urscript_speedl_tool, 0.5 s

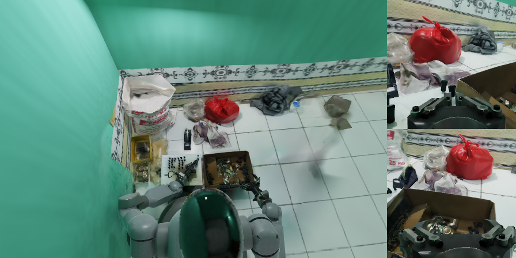R 347 1279 283, -27 55 79, 94 -2 33, 97. L 34 1406 433, 54 31 79, 84 -14 -52, 6. Camera 1534, 0 90 44, 100 0 0

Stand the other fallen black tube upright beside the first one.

speedl(in_tool([0.000, 0.000, 0.000, 0.00, 0.00, 0.00]), a=5) # right
rq_move(0) # right
speedl(in_tool([-0.004, 0.000, 0.001, 0.00, 0.00, 0.00]), a=5) # left
rq_move(248) # left
